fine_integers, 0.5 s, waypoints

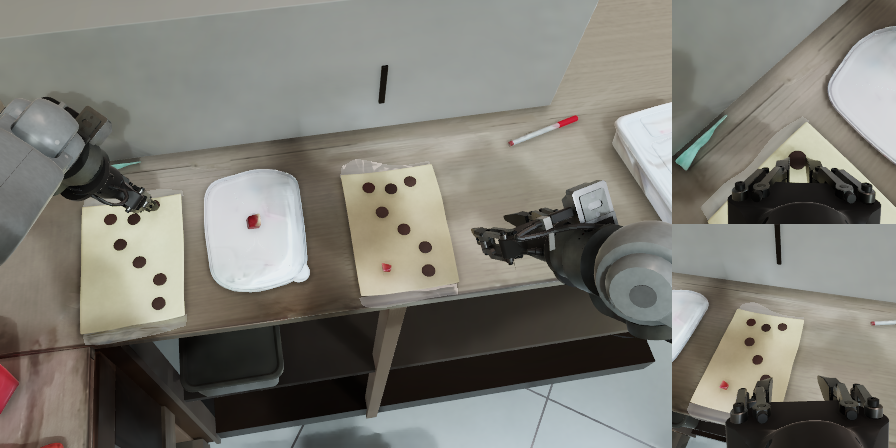R 497 -255 154, 62 17 -77, 26 -97 0, 53. L 686 250 31, 24 -25 -94, -71 -71 1, 20. Camera 118 27 916, 48 -8 -88, -16 -99 0
49663,-25475,15440,-28498,-3696,-10276,5335,68564,25036,3084,27392,-11293,4757,1961

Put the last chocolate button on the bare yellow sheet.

49676,-25501,15445,-28491,-3692,-10270,5334,68549,25379,1580,27417,-11342,4752,1065
